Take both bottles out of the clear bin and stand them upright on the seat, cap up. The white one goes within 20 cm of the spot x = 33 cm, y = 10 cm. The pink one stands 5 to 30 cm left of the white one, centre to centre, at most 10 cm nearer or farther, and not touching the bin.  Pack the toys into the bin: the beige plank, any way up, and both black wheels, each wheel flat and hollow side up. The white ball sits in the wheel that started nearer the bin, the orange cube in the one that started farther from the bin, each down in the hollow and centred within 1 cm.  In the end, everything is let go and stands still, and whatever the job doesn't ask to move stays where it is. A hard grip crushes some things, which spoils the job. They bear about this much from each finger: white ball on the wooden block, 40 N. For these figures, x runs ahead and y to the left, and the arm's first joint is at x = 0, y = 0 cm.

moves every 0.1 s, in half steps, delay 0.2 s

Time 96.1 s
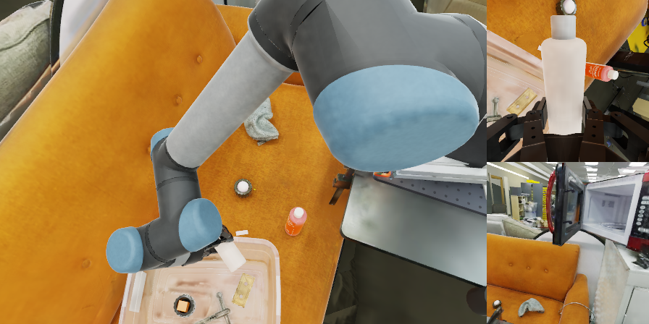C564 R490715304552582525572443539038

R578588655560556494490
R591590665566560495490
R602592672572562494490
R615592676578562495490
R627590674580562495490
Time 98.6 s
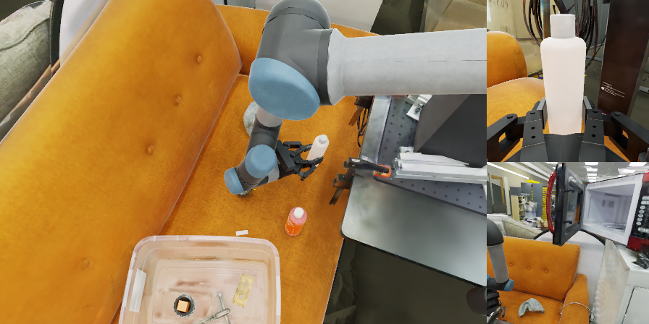C564 R560751382587523543544502410038

R508504499
R504502499
hold
hold
hold
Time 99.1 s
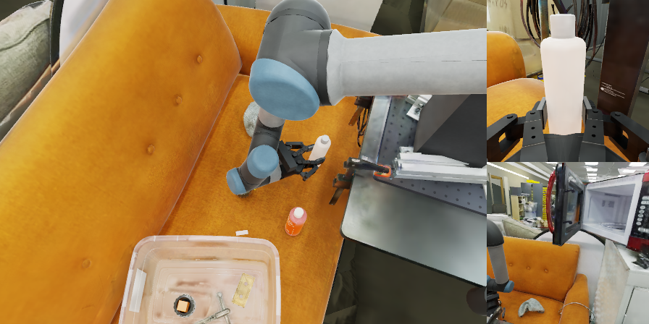C564 R561752382588523543543501410038

hold
R498508498
R498516498
R498520498
R498522500
R498518500
R498512500
R498508500
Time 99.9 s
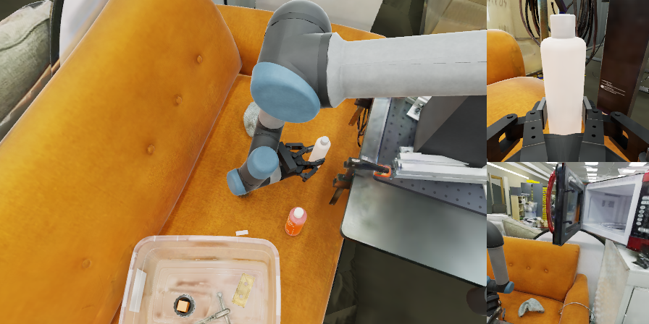C564 R561754382588523542543501410038

R498506500
R498504500500500500538
R498502500500500500538
R498500500500500500538
R498500500500500500538
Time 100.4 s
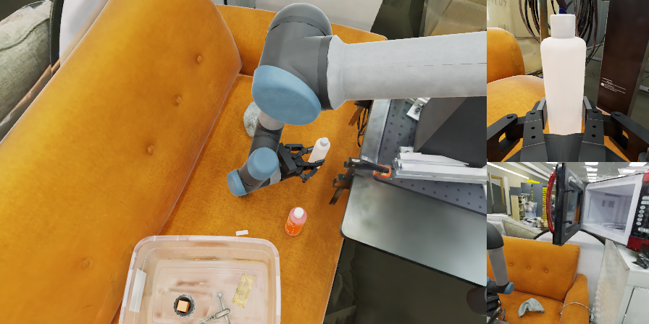C564 R561755382588523542543501410038

R498500500500500500533
R500500500500500500517
R495494497
R491488493
R485482492
